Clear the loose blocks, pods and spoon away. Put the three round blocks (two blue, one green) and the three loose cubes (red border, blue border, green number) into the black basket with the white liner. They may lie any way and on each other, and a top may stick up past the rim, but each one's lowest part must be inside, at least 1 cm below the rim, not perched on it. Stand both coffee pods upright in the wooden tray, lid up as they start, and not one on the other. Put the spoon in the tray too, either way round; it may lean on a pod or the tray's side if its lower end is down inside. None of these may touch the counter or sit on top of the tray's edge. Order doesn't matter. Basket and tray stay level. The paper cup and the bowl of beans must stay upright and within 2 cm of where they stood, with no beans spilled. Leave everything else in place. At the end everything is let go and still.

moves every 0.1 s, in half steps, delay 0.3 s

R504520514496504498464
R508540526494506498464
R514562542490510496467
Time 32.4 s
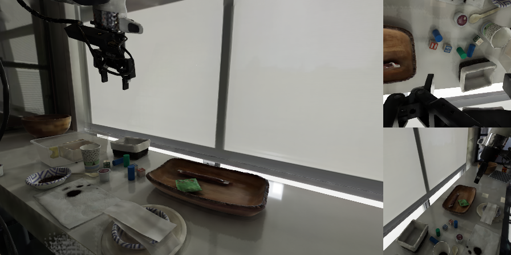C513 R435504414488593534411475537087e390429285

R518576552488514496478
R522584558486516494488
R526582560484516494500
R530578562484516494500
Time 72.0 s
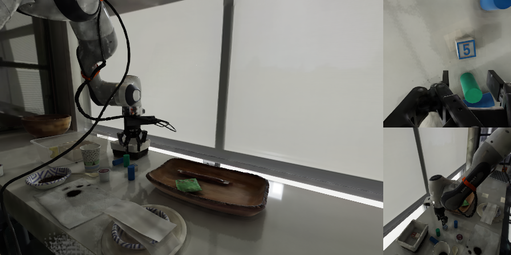C513 R432581466499600499421498439052e419452367

R514506492502486498500
R516506494502486498500
R514508496502486498500
R514508496502486498500
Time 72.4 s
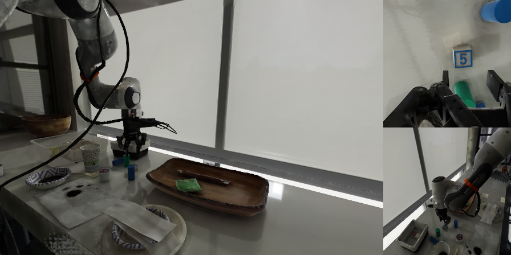C513 R432584463499600499425499433052e420451366

R514506500502488498500
R512504504502492498500
R512500506502492498500
R512498508502494498500
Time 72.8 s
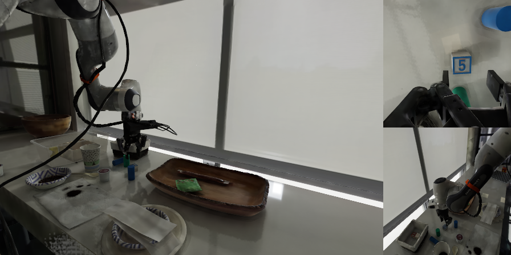C513 R433586461499600499428499430052e420451366

R512498510502494498500
R512496510502494498500
R510496508
R508498508
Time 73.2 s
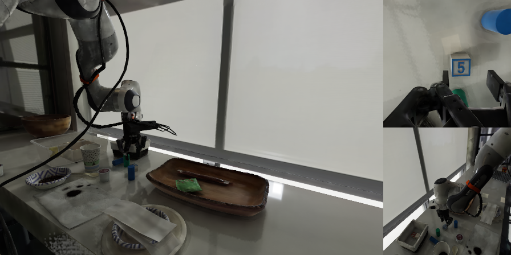C513 R433586460500600499429499430052e420451366

R504498506
R502498506
R500500506
hold
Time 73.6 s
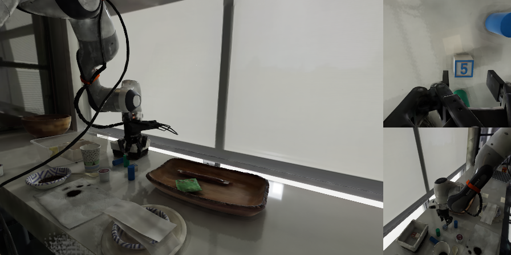C513 R434586461500600500431500428052e421451366

hold
hold
hold
hold
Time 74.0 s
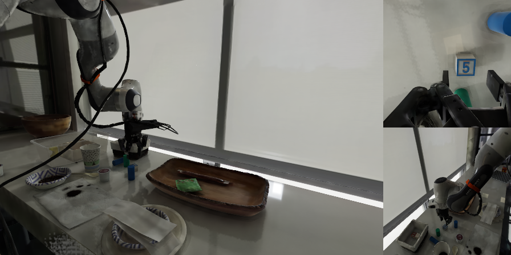C513 R434585461500600500431500428052e421451366

hold
hold
hold
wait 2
R498516496500502500509
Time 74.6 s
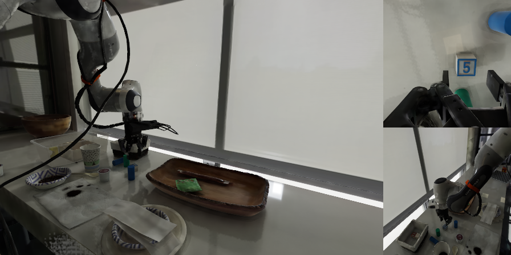C513 R434586462500600500431500428052e421452366

R496532496500502500509
R496538496500502500507
R496542500
R500538504
R502530508
R504526508
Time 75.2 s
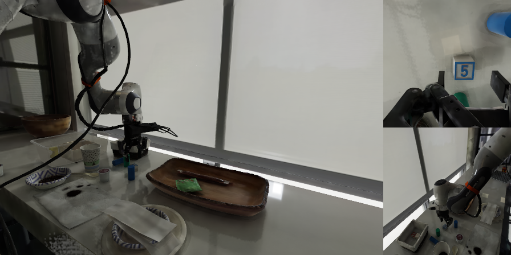C513 R434589460500600499431499428062e421453367

R504522508504504498500
R504522508504504498500
R504522508504504498500
R504518508504504498500
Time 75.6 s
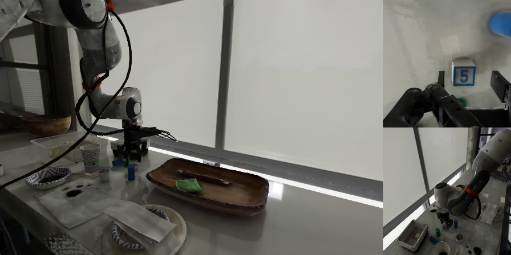C513 R433594460499600498432498427062e422456369

R504512508504504496500
R506506508504504496500
R506504508504504496500
R504502506504506496500
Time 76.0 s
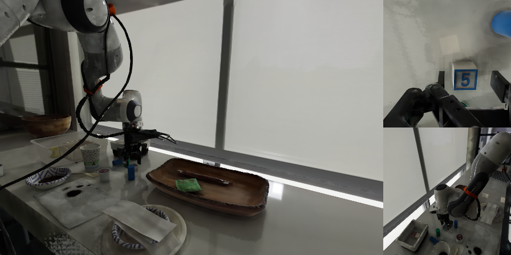C513 R433596460498600498431498427062e423457370

R504502506504506496500
R502502504
hold
hold
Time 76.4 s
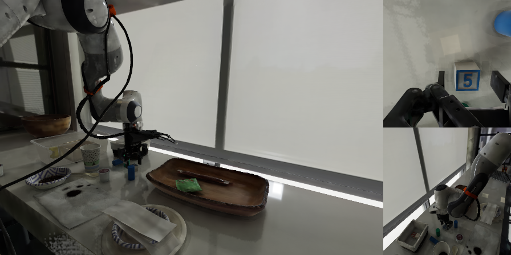C513 R433597461499600499431499428062e423457370

hold
R500500496
R500500496
R498500496
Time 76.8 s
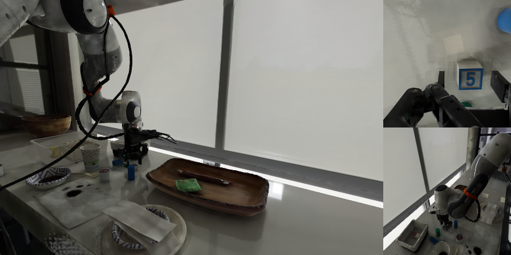C513 R434597462500600500430500429062e422458371

R498500496
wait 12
R500496498500500500460
R500496498500500500460
R500498498500500500460
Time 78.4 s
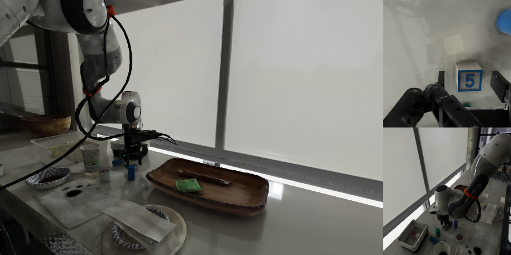C513 R434598461500600500430500429062e422458371

R500500498498500500460
R500500498498500500461
R500500498498500502471
R500502498498500502471
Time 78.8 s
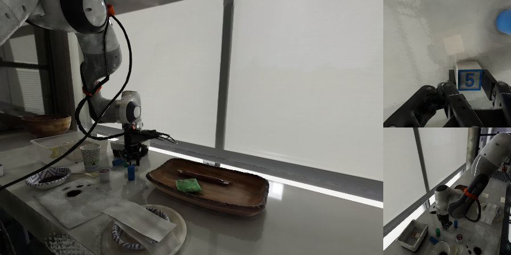C513 R434597461500600500430500429034e422457371

R500500500498500502471
hold
hold
hold
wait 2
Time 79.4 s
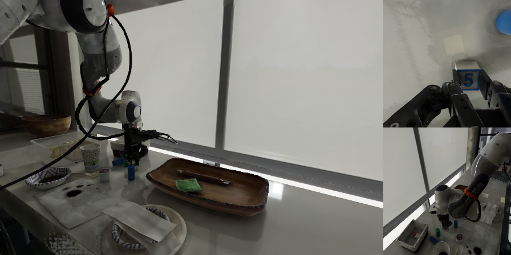C513 R434597461500600500430500429029e422457371

hold
R500500504
R500502504
hold
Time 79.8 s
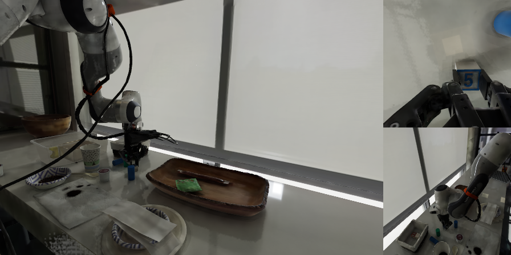C513 R434597460500600499429499429029e422457370

hold
R498478504
R498456506
R498418518502492500490
R496388526504486498490
R494378542504482496490
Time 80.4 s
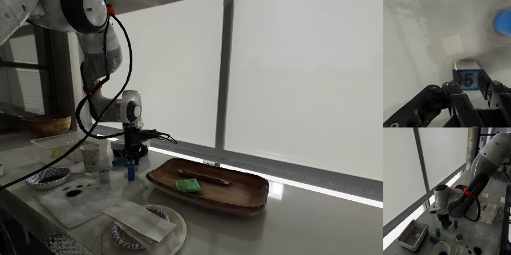C513 R434596461500600499429499429029e422457370

R492382552504478496490
R490404560504478496490
R490426564504480498490
R492446570504480498490
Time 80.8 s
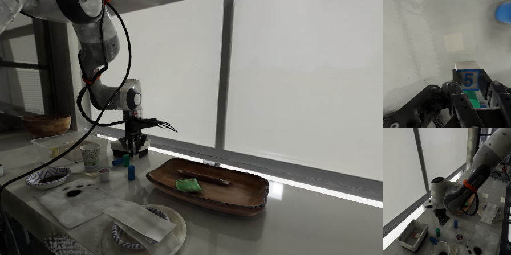C513 R433582467500600501434501425029e421453367

R492458576502480498490
R490470586502480498490
R488478594504480498490
R490488600504480498490
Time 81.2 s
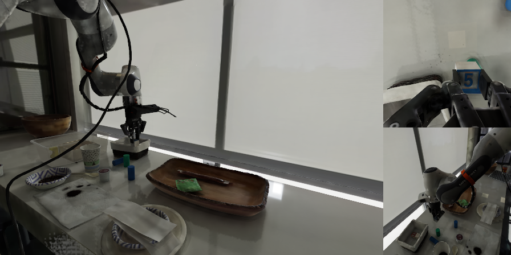C513 R432568476501600504443504418029e419451366

R492492602504480498490
R494502604504482496490
R496510608504482496490
R496530606504480494490
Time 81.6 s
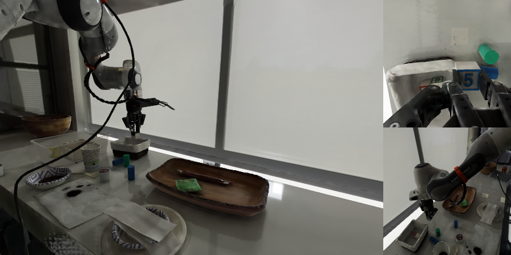C513 R429562487500600505451505413029e419456371

R498546604504480494490
R500570588504482494490
R502588576504486494490
R506598556504492494490
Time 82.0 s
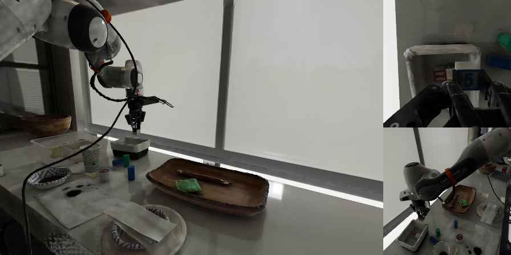C513 R427562499499600507460506409029e418467378

R508602540502496492490
R508596530502498492490
R508582526504498492490
R508568526506498492490
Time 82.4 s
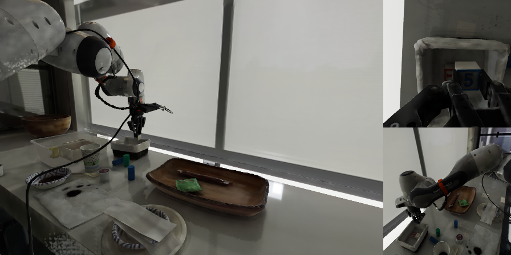C513 R426573507498600508465506406029e417480385

R508546524506498490490
R508538522506498490490
R506534520506498490490
R506534520506498490490
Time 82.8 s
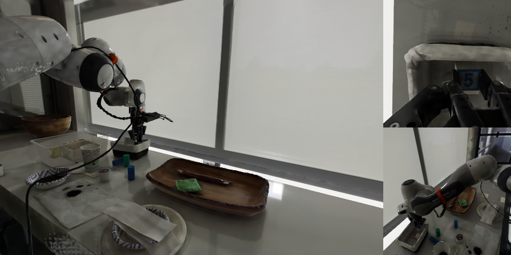C513 R426584508497600506465505406029e417489387

R506534518506498490490
R506532518506496490490
R506532518506496490490
R506530518506498490490
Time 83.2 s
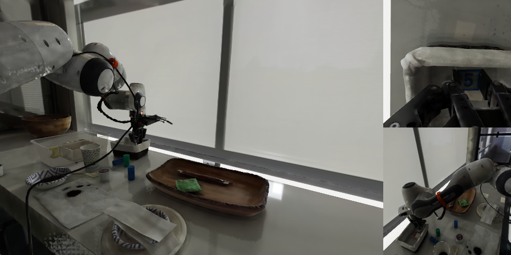C513 R426588508497600507465505406029e417492388

R506528516506498490490
R506522516504498490490
R506518516504498490490
R506514516504498490490
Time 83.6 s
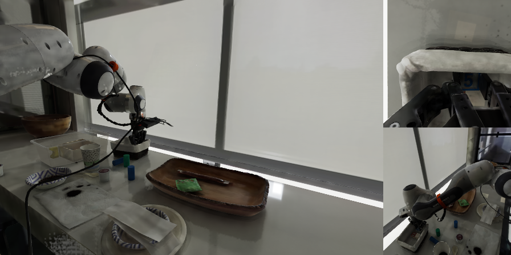C513 R426591509497600507466506406029e417494388

R506512514504498490490
R506510514504498490490
R506510512504498490490
R504510512504498492490
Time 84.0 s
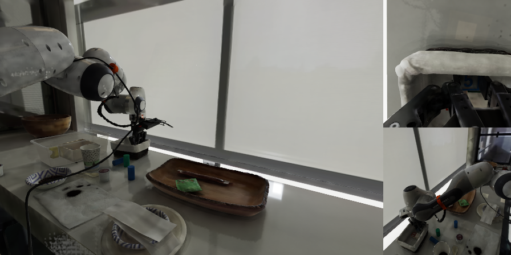C513 R426593509497600507465506406029e416495389

R502508510
R502504506
R502502502
R502498500
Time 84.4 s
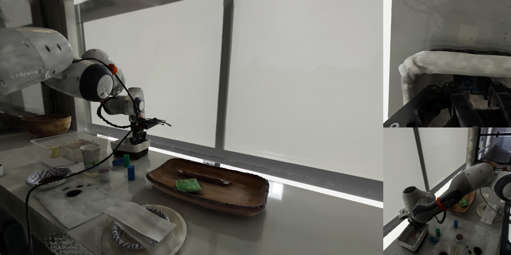C513 R427594510501600508467508406029e415496389

hold
hold
hold
hold
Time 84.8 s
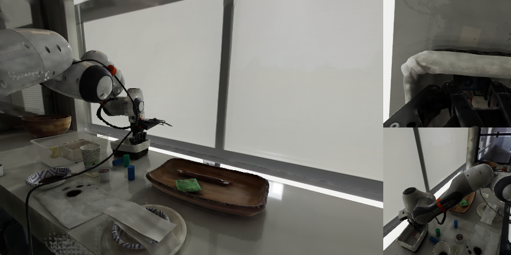C513 R427594511502600509468509406029e415497389

R500498498500500502514
R500498498500500502512
R500498498500500502512
R500498498500500502505
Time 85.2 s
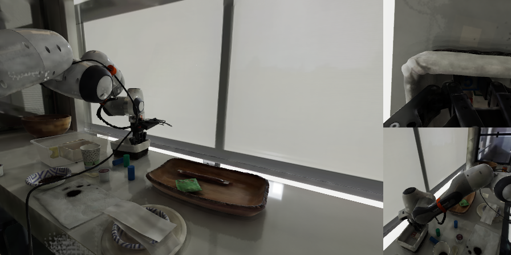C513 R427594511502600509467509406029e415497389

hold
hold
R496500498
R496500498
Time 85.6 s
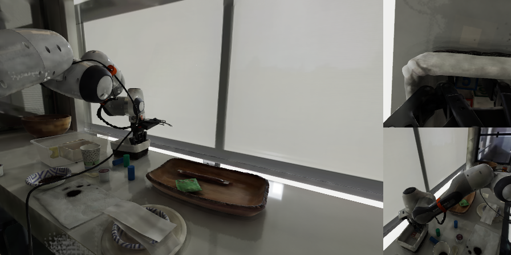C513 R428594511502600509467509406041e415497389

R496500498
hold
hold
hold
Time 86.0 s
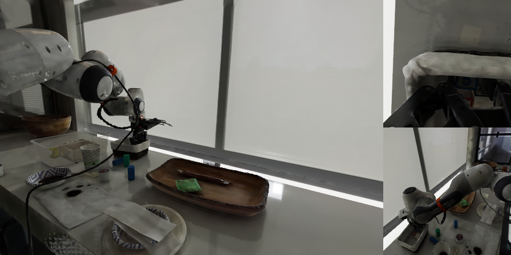C513 R427594511501600510467509406040e415497389

hold
R500474496
R500448496
R498410486498504502500
R498380474498510504500
R494382448496520510500
R492394424494528514500
R490426400494532516500
